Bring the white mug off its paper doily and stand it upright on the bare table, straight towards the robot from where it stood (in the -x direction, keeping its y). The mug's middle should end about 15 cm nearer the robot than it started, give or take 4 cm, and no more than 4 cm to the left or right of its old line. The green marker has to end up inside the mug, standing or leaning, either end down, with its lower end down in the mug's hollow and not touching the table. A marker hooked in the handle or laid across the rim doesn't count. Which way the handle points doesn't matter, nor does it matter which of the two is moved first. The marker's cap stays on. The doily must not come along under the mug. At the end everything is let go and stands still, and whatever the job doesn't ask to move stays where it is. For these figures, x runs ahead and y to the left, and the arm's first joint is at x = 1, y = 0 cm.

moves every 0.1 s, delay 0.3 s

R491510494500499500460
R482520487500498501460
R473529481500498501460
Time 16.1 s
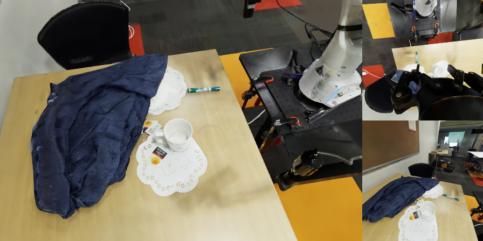C558 R539586382509599493509493401088e651506396

R475527481500498501469
R474529479499498500478
R472529478499498501488
R469531475
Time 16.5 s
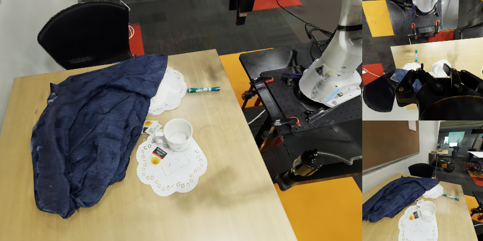C558 R534592380508600494511494401057e647505396

R474525479
R474526478498498501500
R471526478
R468528476498498501500
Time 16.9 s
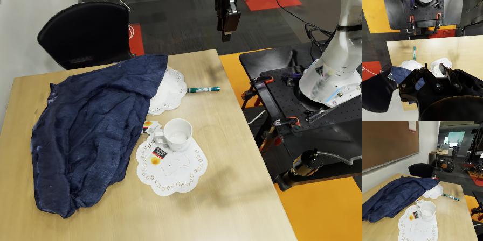C558 R528600375507600495513494401044e639504394

R472523479
R471526478499498501500
R469528478498498501500
R467531476498497502500
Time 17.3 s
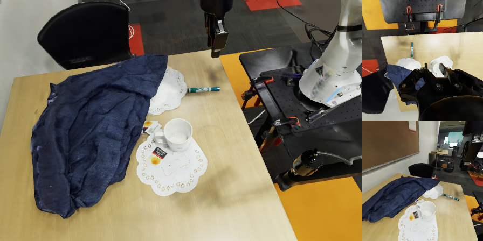C558 R522609371506600495515494401044e630503392

R472525479498498501500
R471528479498497501500
R470529479498497501500
R468533478498497501500
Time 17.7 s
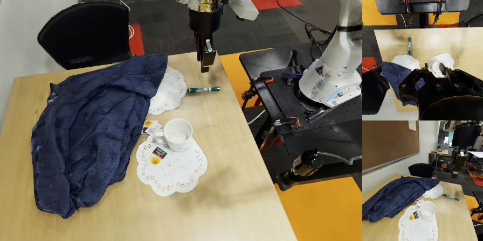C558 R515618366505600495517494402044e620504389

R473528481498497501500
R473531481498497501500
R473533480498497501500
R472535480498497501500
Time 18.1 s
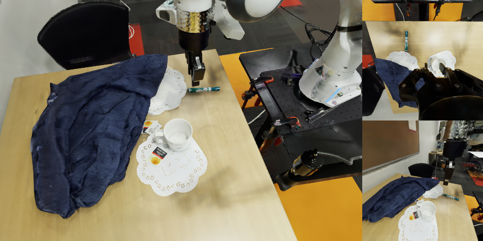C558 R508628361504600495519494402044e609506385

R475530482498497501500
R477528483498498501500
R479524485
R482521487
